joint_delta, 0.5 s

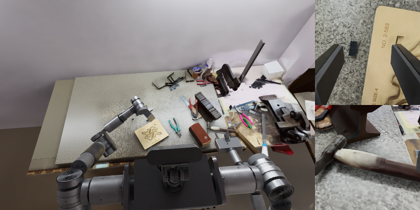R joints 60 -72 -77 -119 27 25 -7, 360 -416 85, 91 1 -41, 2 -100 2, 80. L joints -130 -93 147 -89 -32 97 -11, 524 90 106, 14 -21 -97, -80 -60 1, 37. Camera -95 45 1246, 53 -2 -85, -7 -100 -2

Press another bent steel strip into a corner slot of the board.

R503500502497501506500500 L587580455435490381598499
